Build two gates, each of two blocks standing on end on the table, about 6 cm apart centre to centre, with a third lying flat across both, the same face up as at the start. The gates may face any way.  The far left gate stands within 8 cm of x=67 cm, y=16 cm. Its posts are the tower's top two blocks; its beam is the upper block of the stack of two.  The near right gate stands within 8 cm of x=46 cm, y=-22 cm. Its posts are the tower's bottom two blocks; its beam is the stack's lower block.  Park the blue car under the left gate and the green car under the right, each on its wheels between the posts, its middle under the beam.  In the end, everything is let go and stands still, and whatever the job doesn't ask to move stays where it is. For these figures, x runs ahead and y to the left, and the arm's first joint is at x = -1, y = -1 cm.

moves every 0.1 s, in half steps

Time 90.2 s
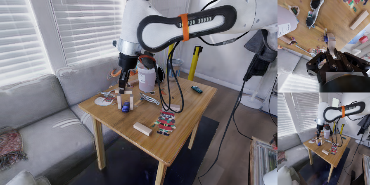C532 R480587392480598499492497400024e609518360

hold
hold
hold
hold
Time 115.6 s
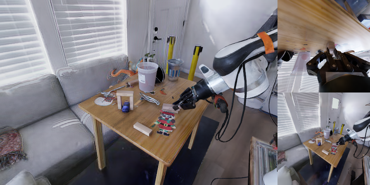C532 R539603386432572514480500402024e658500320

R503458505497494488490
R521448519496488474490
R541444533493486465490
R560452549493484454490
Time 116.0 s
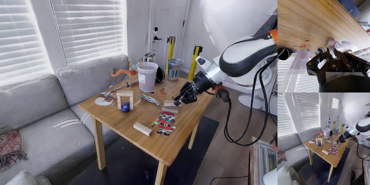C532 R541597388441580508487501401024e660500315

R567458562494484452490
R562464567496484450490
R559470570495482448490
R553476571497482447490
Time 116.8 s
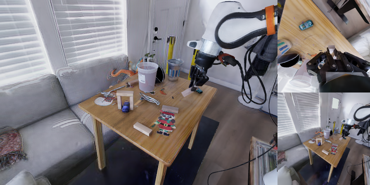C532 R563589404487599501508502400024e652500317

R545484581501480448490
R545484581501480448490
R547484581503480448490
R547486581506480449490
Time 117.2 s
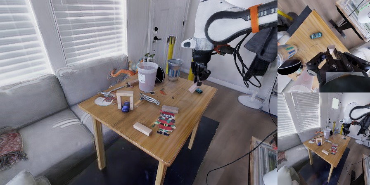C532 R572587413514599505519502402024e646499325

R548486583508480449490
R548488583508480449490
R548488583510480450490
R545492581511480452490
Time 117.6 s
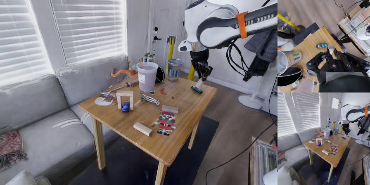C532 R582585423538592514529502404024e641499332

R545494580511480452490
R541498572510482456490
R537500567509482461490
R529506559508484467490
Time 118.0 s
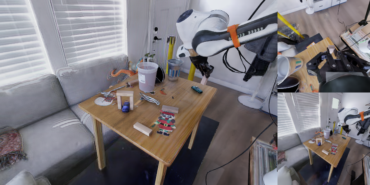C532 R590584431555580524537502407024e638500337

R524510554507486471490
R512518538504488476490
R502526526503492481490
R494530516502494485490
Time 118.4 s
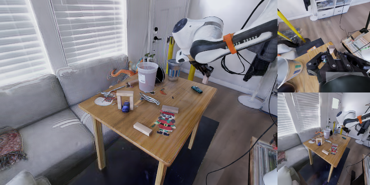C532 R592586436562573530543501410024e636501341

R490532509503496489490
R487532505502498491490
R487532505500498494490
R485534506
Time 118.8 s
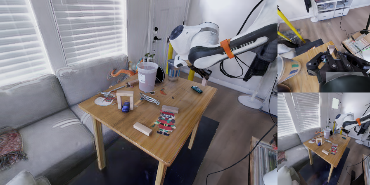C532 R592590436564571531544500410024e635501343

R485532506
R485528506
R485526506
R485526508
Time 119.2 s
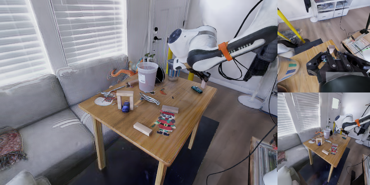C532 R591593435564570530543499410024e634502344

R484526508
R484528508
R482530509
R484526508
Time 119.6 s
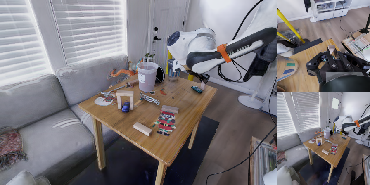C532 R590595435565570530543499410024e633502345

R484520510
R486516512
R486512512
R486512512
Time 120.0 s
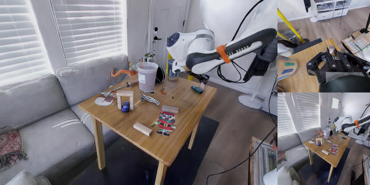C532 R590596434565570530543499410024e633502346

R486512512
R488512511
R492508508
R495504505
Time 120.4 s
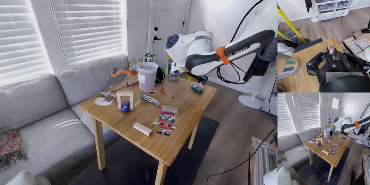C532 R589597435564569532545500410024e632503347

R497504505
R497502503
R499504502
hold
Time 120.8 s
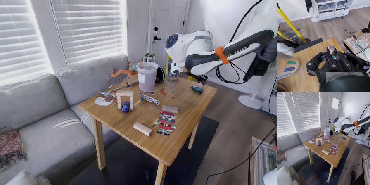C532 R589597436564570532544500410024e632503347

hold
hold
hold
R500502498500500500522
R500502498500500500522
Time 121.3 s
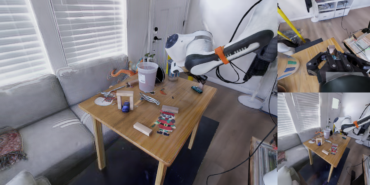C532 R589597436564570532544500410028e632503347

R500502498500500500522
R501500498500500500515
R501494498500500500506
R502488500
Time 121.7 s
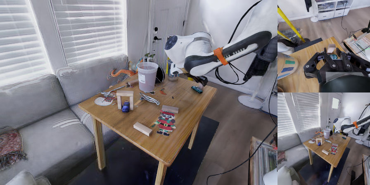C532 R588598436565570531544499410046e631503348

R502488500
R502490500
R503490497
R503492497
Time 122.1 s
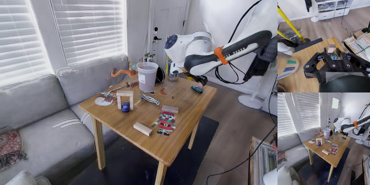C532 R588598436564570532544500410046e632503348

R503494497
R505498497
R505500495
R505502495
R491486488498500500500
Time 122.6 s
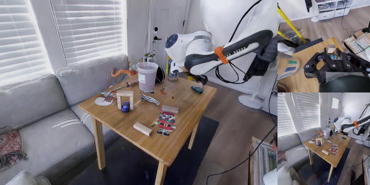C532 R588597436564570532544500410046e632503347

R475470482497502503500
R459460469490508519500
R447454462485514532500
R447460453482518542500
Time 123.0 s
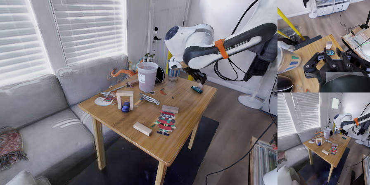C532 R583593431559577526540500408046e633502345

R451470451481520546500
R454484450483520548500
R456494449484520549500
R460502448486520551500
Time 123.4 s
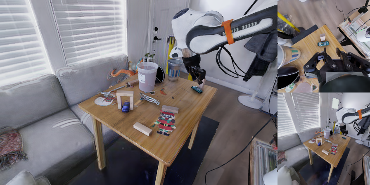C532 R575589422541591512530499404046e637501339

R464506447488520550500
R468508446490522552500
R471508443492522551500
R473510443494522551500
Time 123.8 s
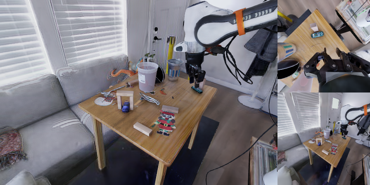C532 R568590413516599501519498402046e642499331

R475510442496522550500
R475512440499522552500
R475514440500522551500
R474516438502522551500
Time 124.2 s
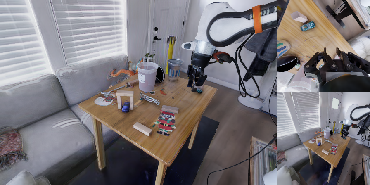C532 R561591404490599497508498400046e649499321

R474516438502524551500
R474518438504524550500
R477518440506524550500
R477520442509524551500
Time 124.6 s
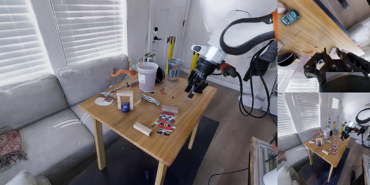C532 R554592394463593499498498400046e658501311

R478522444508524549500
R493518463507518535500
R493518471508516531500
R491516482509514529500
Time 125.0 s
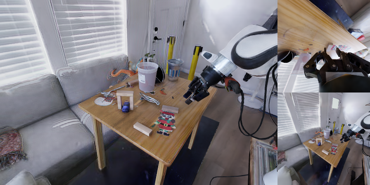C532 R550594387445583505489498401046e666503307

R485518483509514527500
R491518488507512519500
R493518496506510515500
R493516506505508511500
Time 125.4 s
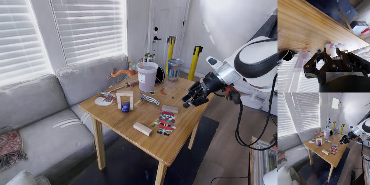C532 R548596383436576510484499401046e670503309

R492518510504506509500
R491522513506506507500
R487524516506506507500
R487526516505506505500
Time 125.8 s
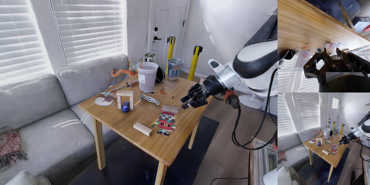C532 R546597383431572512481498402046e670503313

R489524515505504503500
R492518516
R492510518
R495506520
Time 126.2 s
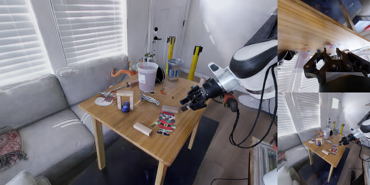C532 R546599383430571512481498402046e669502316

R495504520
R496504516
R496504509
R497504505
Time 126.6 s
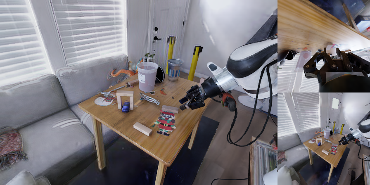C532 R545600385431571514480500402046e668501317

hold
hold
hold
hold
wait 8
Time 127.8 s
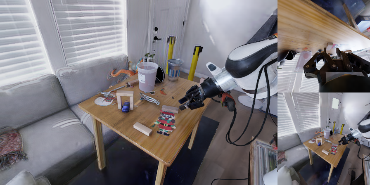C532 R545600385431571514480500402046e667501318

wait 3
R504502499
R504502499
R504502499
R494508500500506500500
